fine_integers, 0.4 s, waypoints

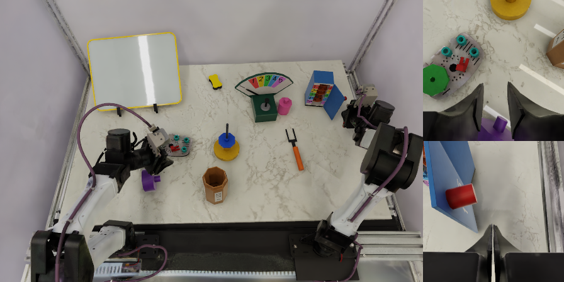R 464 -458 60, 91 6 -41, 5 -100 -2, 0. L 256 179 119, 49 -71 -50, -83 -56 -1, 29. Camera -165 11 963, 50 3 -87, 0 -100 -3
46437,-45774,6024,-25973,-502,-16817,0,25645,17944,11934,21064,-11261,12190,2933

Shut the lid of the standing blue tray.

48302,-46224,6834,-25829,-769,-17255,0,25634,17941,11916,21074,-11245,12185,2952
